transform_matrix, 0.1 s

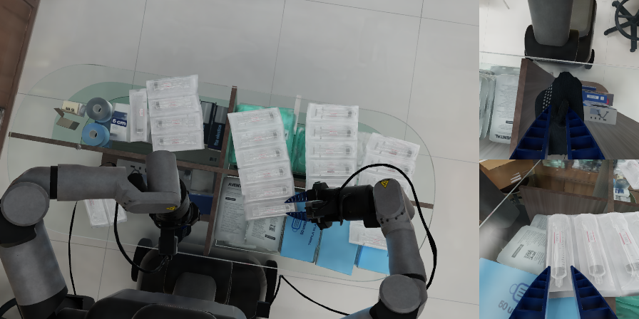R 299 -247 20, -22 79 -58, 96 27 1, 26. L 211 48 73, -42 -6 -91, -14 99 0, 17. Camera 362 -84 1259, 4 0 -100, 15 -99 1
right matrix: -0.162 0.962 -0.220 0.299 0.553 0.273 0.787 -0.247 0.817 0.006 -0.576 0.020; gripper: 0.026
left matrix: -0.896 -0.143 -0.421 0.211 -0.132 0.990 -0.057 0.048 0.425 0.004 -0.905 0.073; gripper: 0.017

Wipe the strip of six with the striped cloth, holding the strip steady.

right matrix: -0.162 0.961 -0.223 0.299 0.552 0.275 0.787 -0.247 0.818 0.005 -0.576 0.020; gripper: 0.000
left matrix: -0.878 -0.244 -0.411 0.215 -0.219 0.970 -0.107 0.027 0.425 -0.004 -0.905 0.102; gripper: 0.010
